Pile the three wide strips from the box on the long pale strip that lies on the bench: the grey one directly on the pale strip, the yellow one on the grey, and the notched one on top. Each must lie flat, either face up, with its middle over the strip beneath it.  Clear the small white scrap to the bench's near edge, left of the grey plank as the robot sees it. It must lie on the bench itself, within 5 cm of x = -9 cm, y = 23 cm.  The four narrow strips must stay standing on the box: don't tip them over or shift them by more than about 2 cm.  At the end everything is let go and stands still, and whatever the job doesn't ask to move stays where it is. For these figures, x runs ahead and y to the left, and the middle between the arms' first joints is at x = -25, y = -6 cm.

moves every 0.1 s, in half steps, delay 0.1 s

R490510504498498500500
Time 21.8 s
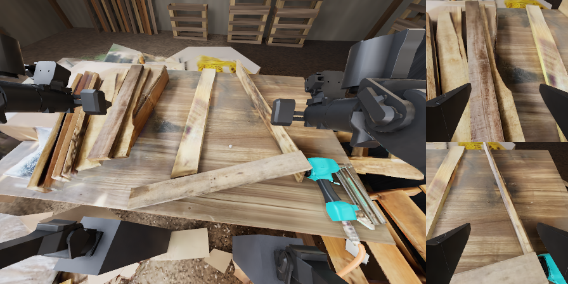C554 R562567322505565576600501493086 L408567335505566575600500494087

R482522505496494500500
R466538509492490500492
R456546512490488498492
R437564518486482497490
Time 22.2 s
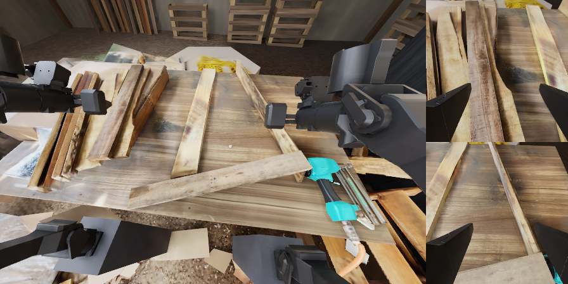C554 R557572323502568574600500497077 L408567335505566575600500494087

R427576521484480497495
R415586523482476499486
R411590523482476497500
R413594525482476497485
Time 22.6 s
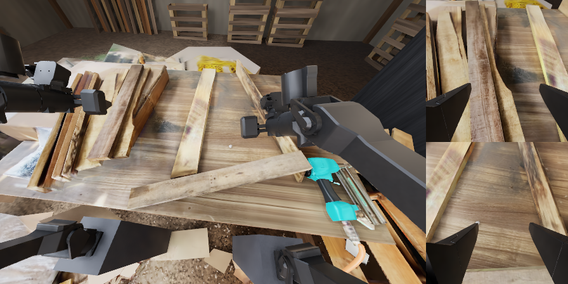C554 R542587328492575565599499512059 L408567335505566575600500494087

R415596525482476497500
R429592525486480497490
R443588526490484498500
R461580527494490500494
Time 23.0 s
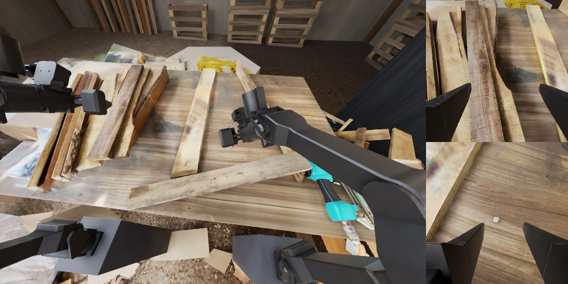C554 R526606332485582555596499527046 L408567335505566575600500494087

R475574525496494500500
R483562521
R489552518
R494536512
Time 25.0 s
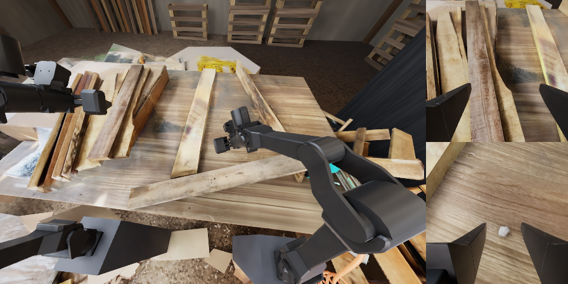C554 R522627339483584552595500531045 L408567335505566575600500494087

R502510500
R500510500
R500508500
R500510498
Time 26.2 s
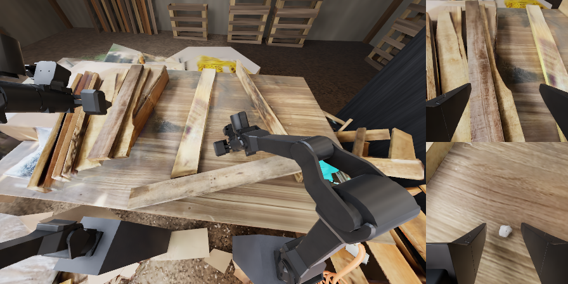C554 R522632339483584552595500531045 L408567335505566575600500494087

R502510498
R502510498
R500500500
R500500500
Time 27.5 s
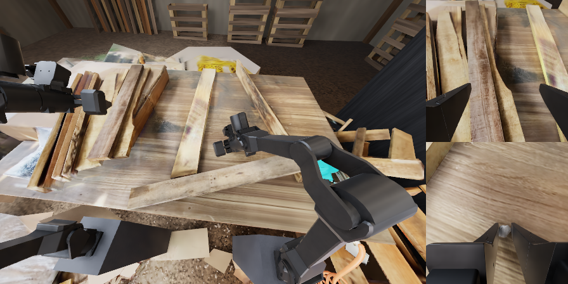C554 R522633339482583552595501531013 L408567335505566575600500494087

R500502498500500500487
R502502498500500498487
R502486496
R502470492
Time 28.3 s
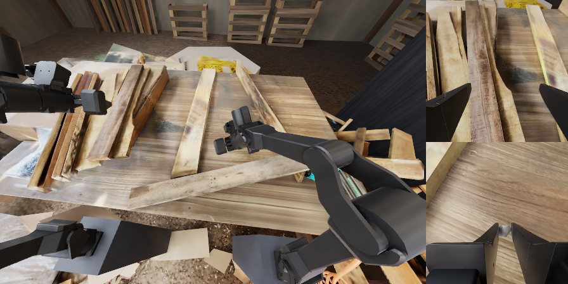C554 R523624337483584551595500531013 L408567335505566575600500494087

R500480498
R498490502
R498494504
R498496502
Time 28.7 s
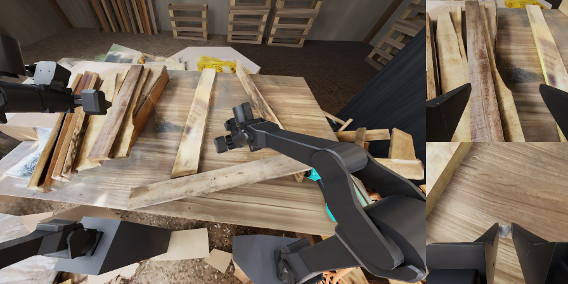C554 R523621336483584552595500531013 L408567335505566575600500494087

R500496502
R500496504
R498496502
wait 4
R488494496
R474490489
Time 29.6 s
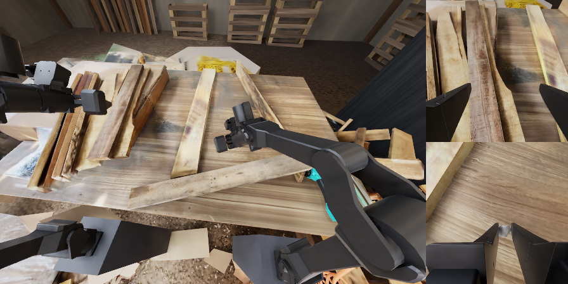C554 R522620337483584552595500531013 L408567335505566575600500494087

R453482480500500502490
R439476472
R417472463498498502490
R404468456
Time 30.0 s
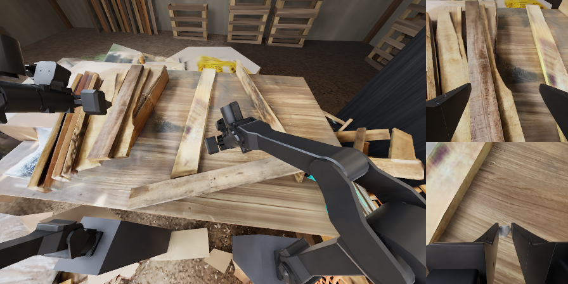C554 R512617332482584552595500532013 L408567335505566575600500494087

R384470448500492502490
R376474445502486504490
R368484443504478504490
R370492441504476504490
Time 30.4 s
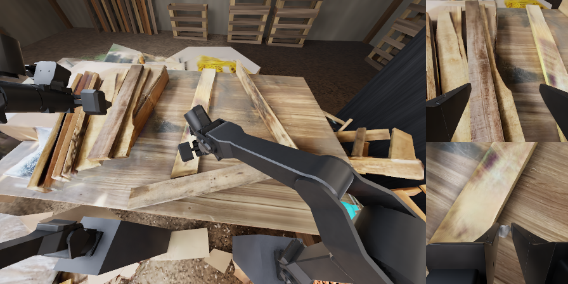C554 R489611322477583551592502539013 L408567335505566575600500494087

R368500441506470504490
R368506441506464506490
R368508443508462506490 L496506510
R370510443508462506490 L491512522502496500500
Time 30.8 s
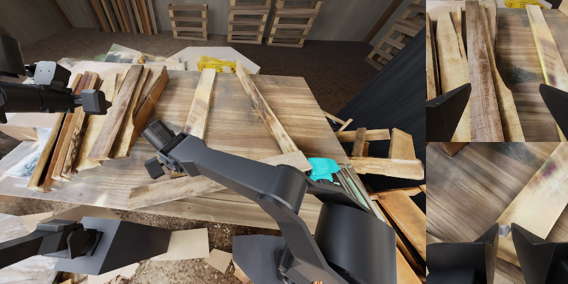C554 R462611310463580548581502558013 L408567335505566575600500494087

R368510441508460506490 L483520539502492500500
R368510441508460504490 L480524551504490500500
R372510443508462504490 L469534569504488500500
R376512445506464504490 L465540579504486500500
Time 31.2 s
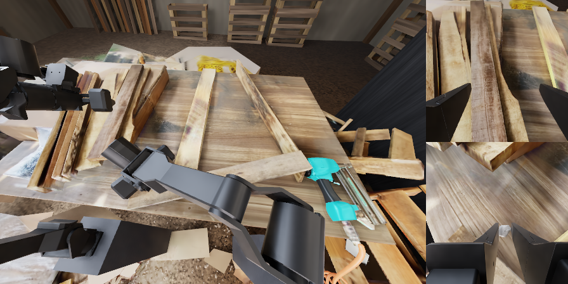C554 R436613298448576540562501578013 L404572343501565576600500498087

R394528456504474504490 L461544583504486500500
R407538464502484504490 L463540583506486500500
R427550473502494502490 L469534573506488500500
R439552480 L472530565504490500500
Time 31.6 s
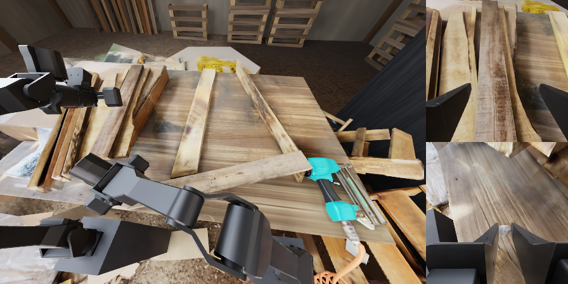C554 R415620290440573532548501588013 L397581359494562578600500508087

R456550486 L476524551502492500500
R470548491 L480520543502494500500
R486540495 L487512530
R494530498 L491508522502498500500
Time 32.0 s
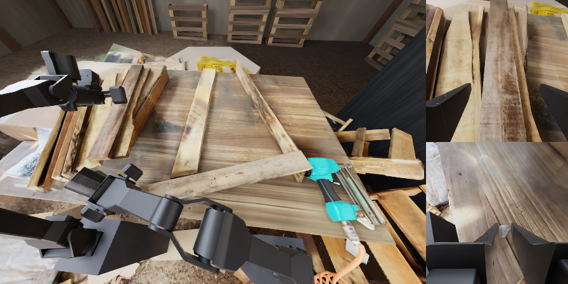C554 R408629287440573532548500588013 L393586369490561578599500513087

R500516500498500500523 L496504512
R500508500498500498523 L498502504
R500502498500500500521
hold
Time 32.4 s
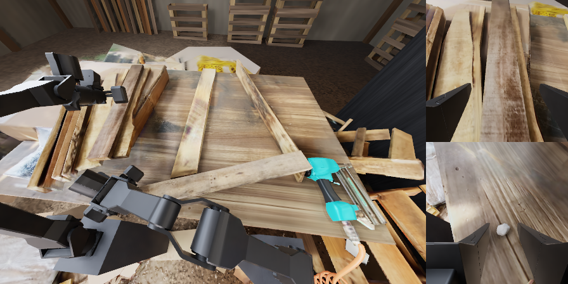C554 R408632287440573532548500588036 L392587371489561578599500514087

hold
hold
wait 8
R502486500 L500508508
R500470500 L499520514
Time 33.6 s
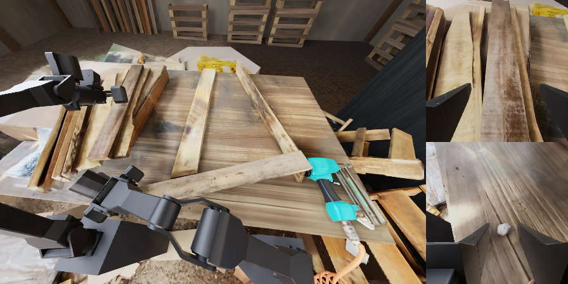C554 R408632287440573532548500588035 L392587371489561579599500514087

R520450507 L497532520
R536436511 L497542522
R567430523500502500500 L497542518
R587430525500504500500 L498540512
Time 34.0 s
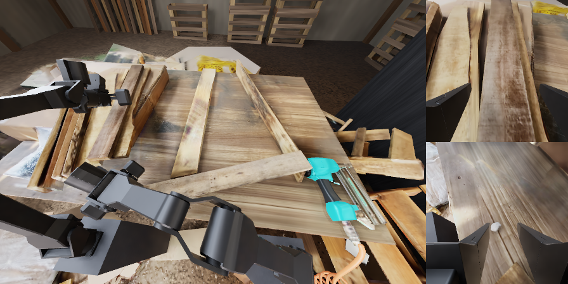C554 R413622289440573533548501587035 L391594375489561579599500514087

R611440526500512500500 L498530508
R623450529500518500500 L500526506
R629456527500522500500 L500514504500500500460
R631458529502524502500 L502506500500500500460
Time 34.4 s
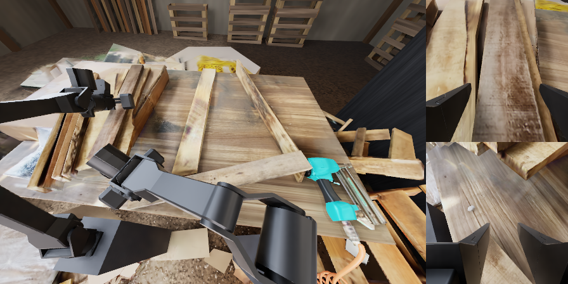C554 R435610294444574537556501583035 L391599376489561579599500514079

R633456529502524502500 L500490498500500500460
R635460529500524500500 L500478496500500500460
R633458529500524500500 L500466496500500500460
R633458529502526500500 L502458496500500500460
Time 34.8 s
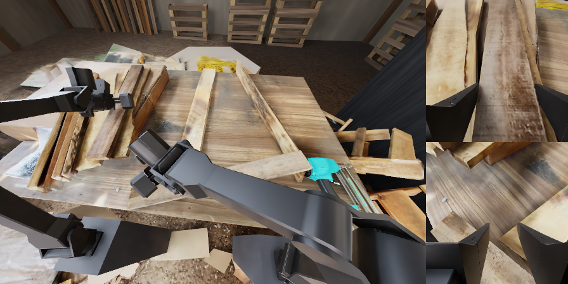C554 R462601300450573547569501572035 L391598376489562578599500514066

R635458527502526500500 L502462498
R635458529502524500500 L500470498
R633456529500524502500 L500484500
R633456527502524502500 L500490502
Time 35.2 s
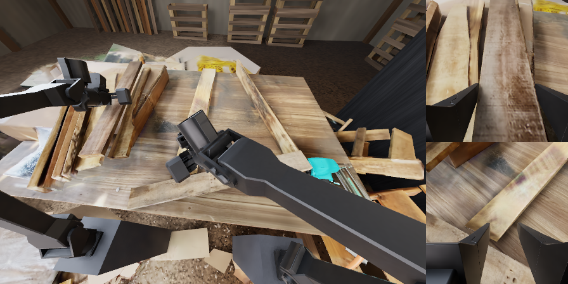C554 R489592306460572556581500558035 L391592375489562578599500514066

R625458525502522500500 L500494500
R617462524502520500500 L500494500
R599468520500516500500 L500496502
R587470517500516500500 L500494502
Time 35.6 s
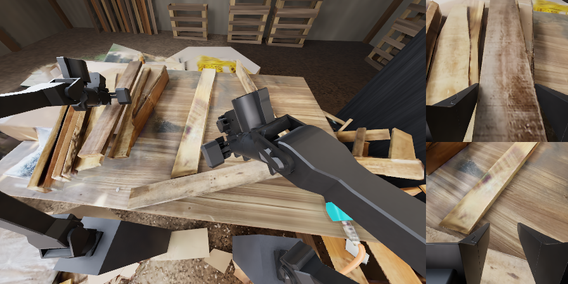C554 R514585312468572562589500545035 L391592375489562578599500514066

R570476513500512500500 L500496500
R560480512502510500500
R542482510502508500500
R530488507502506500500
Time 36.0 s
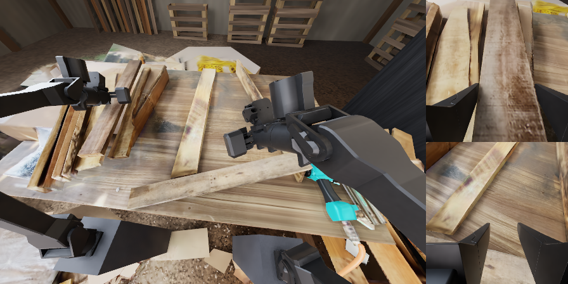C554 R528580314474572565593500537035 L391591375489562578599500514066

R512492504
R504496500
hold
hold
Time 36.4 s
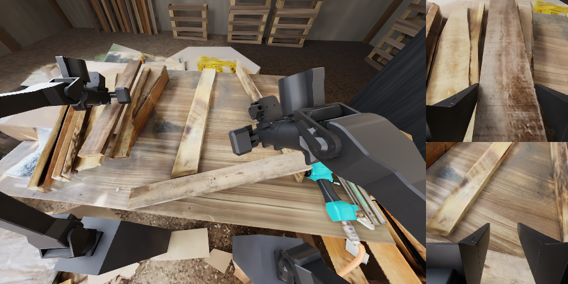C554 R530579315475571565593500536035 L391592375489562578599500514066

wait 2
L514502503500502500490
L530502507
L554500512502506498490
L572504513500506498490
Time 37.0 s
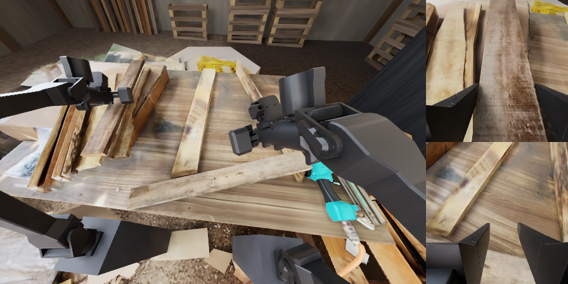C554 R530579315474571565593500536035 L395592376490561578599500513066

L593502518500508500490
L607502520500510500490
L613504520500510500490
L615506520500510498490
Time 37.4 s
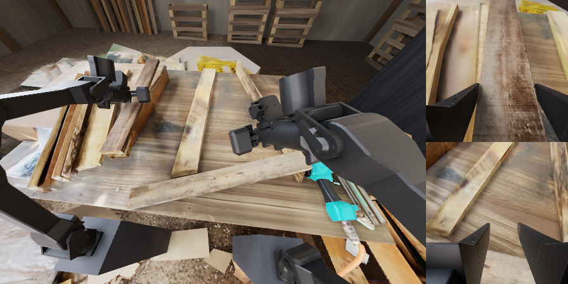C554 R530579315474571565593500536035 L414592380495561579600500506066

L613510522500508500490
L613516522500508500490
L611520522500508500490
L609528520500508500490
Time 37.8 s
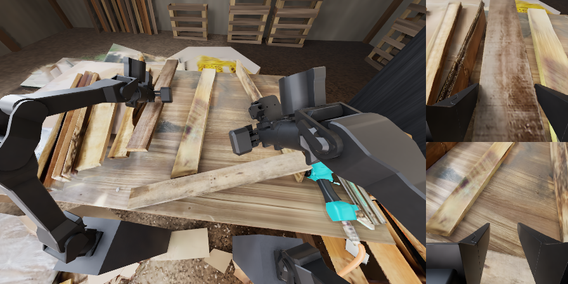C554 R530579315474571566593500536035 L437595384500561579600500500062

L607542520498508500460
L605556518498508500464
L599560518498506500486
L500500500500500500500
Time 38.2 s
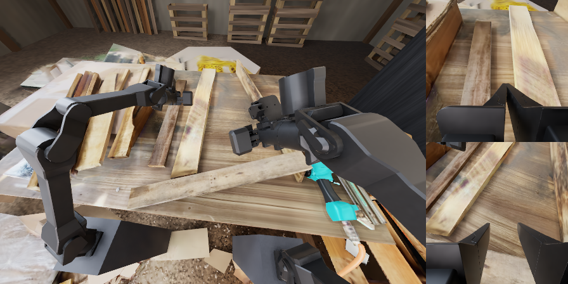C554 R530579315474571565593500536035 L458602389505560579600499494000

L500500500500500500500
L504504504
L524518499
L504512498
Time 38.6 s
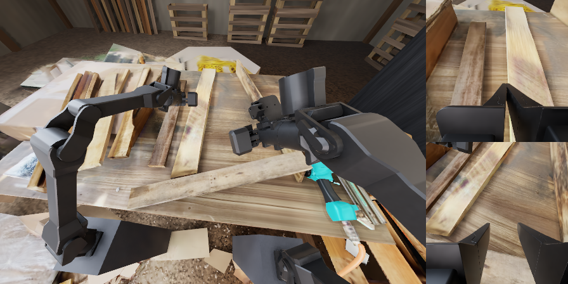C554 R530579315474571565593500536035 L461603389506560580600499494000

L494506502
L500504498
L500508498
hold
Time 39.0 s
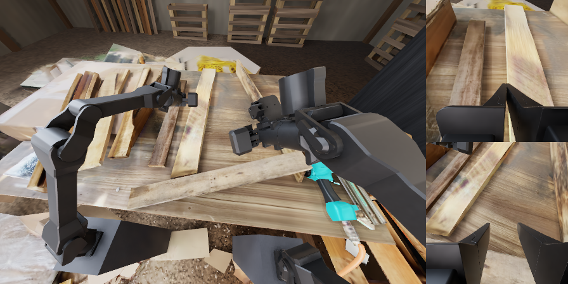C554 R530579315474571565593500536035 L461603389506560580600499494000

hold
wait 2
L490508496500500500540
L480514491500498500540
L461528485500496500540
